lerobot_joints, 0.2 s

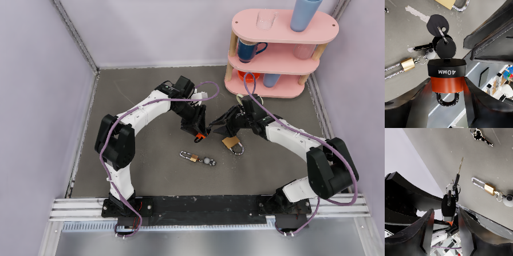R joints 25 82 47 -8 -28 80, 285 -51 152, 38 70 -61, -49 -40 -77, 35. L joints -33 108 88 -53 36 -18, 260 6 148, -14 -62 -77, -31 -71 63, 42. Camera -171 15 975, 48 3 -88, -1 -100 -4
{"right_j1.pos": 25.3, "right_j2.pos": 82.0, "right_j3.pos": 46.7, "right_j4.pos": -7.7, "right_j5.pos": -27.9, "right_j6.pos": 79.5, "right_grip.pos": 38, "left_j1.pos": -33.2, "left_j2.pos": 108.2, "left_j3.pos": 87.9, "left_j4.pos": -52.5, "left_j5.pos": 36.3, "left_j6.pos": -18.3, "left_grip.pos": 46}

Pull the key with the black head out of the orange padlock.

{"right_j1.pos": 25.3, "right_j2.pos": 82.0, "right_j3.pos": 46.7, "right_j4.pos": -7.7, "right_j5.pos": -27.7, "right_j6.pos": 79.5, "right_grip.pos": 39, "left_j1.pos": -33.2, "left_j2.pos": 108.2, "left_j3.pos": 87.9, "left_j4.pos": -52.5, "left_j5.pos": 36.3, "left_j6.pos": -18.3, "left_grip.pos": 0}
